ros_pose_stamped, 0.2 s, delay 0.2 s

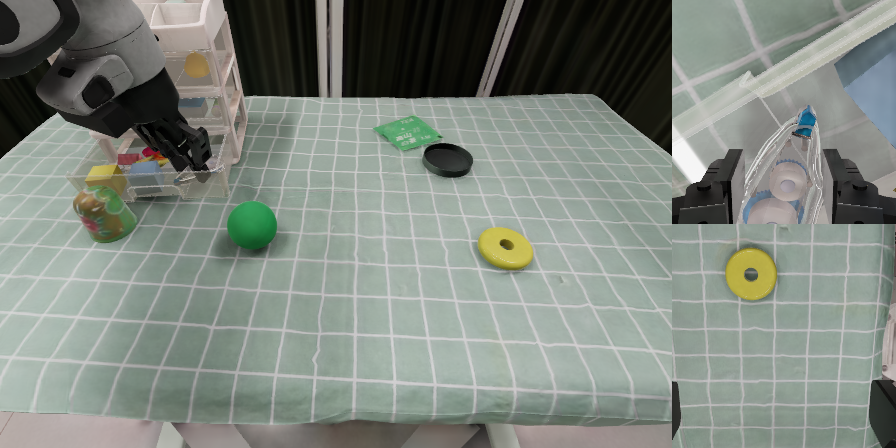R 324 -246 314, -2 2 -100, -100 0 2, 85. L 477 179 31, 14 -10 -98, 43 90 -3, 35. Camera 71 -57 343, 69 2 -73, 3 -100 1
right_pose: {position: {x: 0.3243, y: -0.2457, z: 0.3137}, orientation: {x: 0.707, y: -0.707, z: -0.012, w: 0.000}}
right_gripper: {position: 0.0849}
left_pose: {position: {x: 0.4772, y: 0.1793, z: 0.0306}, orientation: {x: 0.218, y: 0.972, z: -0.036, w: 0.079}}
left_gripper: {position: 0.0346}

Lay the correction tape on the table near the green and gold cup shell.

left_pose: {position: {x: 0.4768, y: 0.1783, z: 0.0405}, orientation: {x: 0.218, y: 0.972, z: -0.036, w: 0.079}}
left_gripper: {position: 0.0000}
